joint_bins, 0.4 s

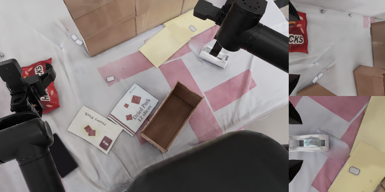R joints -24 -46 37 -96 16 83 65, 397 -389 110, 0 0 -100, 59 -81 0, 67. L joints -9 11 -3 -103 7 53 -5, 578 237 174, 79 -11 -60, -14 -99 -1, 94. Camera 152 29 976, 21 -10 -97, -44 -90 0

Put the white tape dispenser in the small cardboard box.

130 132 126 134 128 122 124 178 128 128 128 128 128 128 128 255
